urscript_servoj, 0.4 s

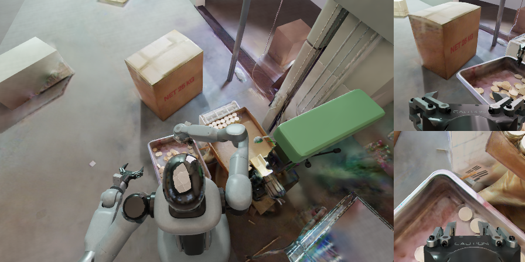R joints 16 78 -76 76 162 11 71, 491 5 625, 13 -12 -98, -50 -87 4, 42. L joints 133 -53 -70 -136 -45 17 9, 299 331 784, 79 -20 -58, -24 -97 0, 101. Camera -144 -34 2044, 46 -2 -89, -5 -100 -1
servoj([0.2832, 1.3685, -1.3183, 1.3335, 2.8214, 0.1969, 1.2420]) # right
rq_move(149) # right
servoj([2.3250, -0.9237, -1.2138, -2.3714, -0.7938, 0.2992, 0.1516]) # left
rq_move(0) # left

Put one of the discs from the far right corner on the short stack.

servoj([0.1870, 1.3895, -1.2045, 1.2718, 2.7465, 0.2351, 1.3109]) # right
rq_move(151) # right
